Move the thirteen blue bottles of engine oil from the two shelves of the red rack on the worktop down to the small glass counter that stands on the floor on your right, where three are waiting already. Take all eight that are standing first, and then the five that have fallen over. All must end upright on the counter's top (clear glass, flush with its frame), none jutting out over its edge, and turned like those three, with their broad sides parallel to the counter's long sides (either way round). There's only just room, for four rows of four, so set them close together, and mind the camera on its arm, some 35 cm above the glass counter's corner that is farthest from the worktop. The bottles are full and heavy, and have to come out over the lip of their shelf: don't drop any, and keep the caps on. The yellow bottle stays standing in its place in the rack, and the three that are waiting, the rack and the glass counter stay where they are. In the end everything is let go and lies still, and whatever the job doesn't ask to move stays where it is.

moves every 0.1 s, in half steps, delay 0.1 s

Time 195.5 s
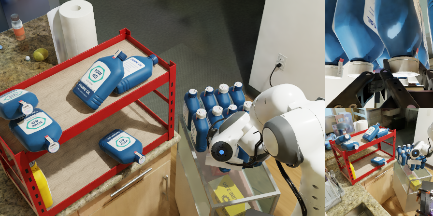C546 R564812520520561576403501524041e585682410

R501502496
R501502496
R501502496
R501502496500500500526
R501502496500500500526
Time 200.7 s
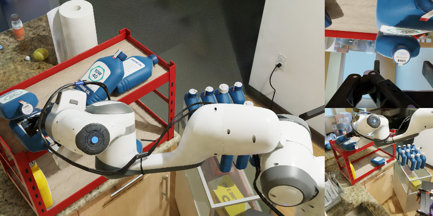C546 R413706447442547567426506432066e567682389

R474508503494498498500
R479508502494498498500
R481508501495498496500
R483508501
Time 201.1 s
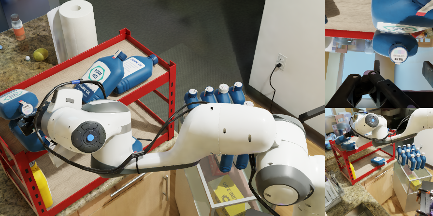C546 R411705447442548566427505432066e565683390

R487508502
R493504502
hold
hold
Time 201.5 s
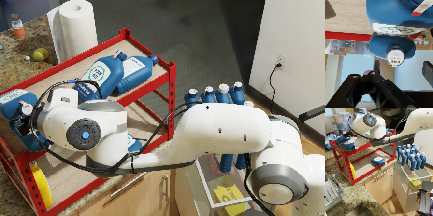C546 R409707447442549565427505432066e563684391

R504498499
R504498499
R504500499
R504500501
R504500501
R504500499
R504500499
R504500499
R492508512
R482518524
R468528538
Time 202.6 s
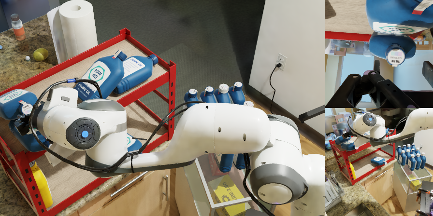C546 R409707448442550565427505432066e562685391

R454536549
R445532551
R444528548
R449518537
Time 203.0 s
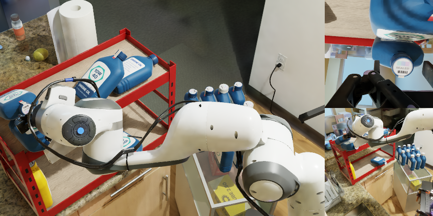C546 R406712454444551565426505433066e559687394

R456510529505496504500
R466502517505496504500
R472496510505496506500
R477494506505496506500
